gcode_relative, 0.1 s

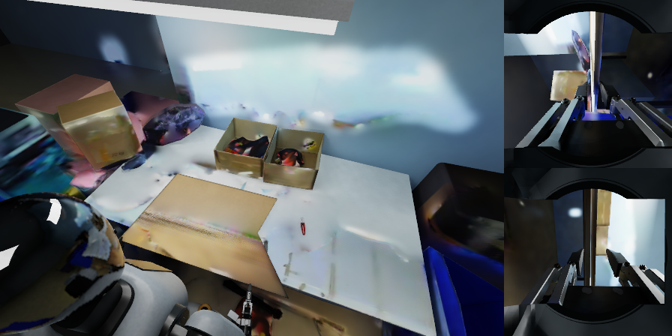R 256 -214 5, 97 24 0, 0 0 100, 45. L 235 477 8, 96 29 0, 0 1 -100, 25. Camera 11 -313 1091, 63 23 -74, 35 -94 0

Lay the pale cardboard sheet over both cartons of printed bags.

T1 G91 G1 X10.9 Y1.3 Z0.3 A0.1 B-0.1 C-0.2 S34.7
T2 G91 G1 X8.1 Y-1.9 Z0.5 A0.0 B-0.2 C-0.6 S26.3
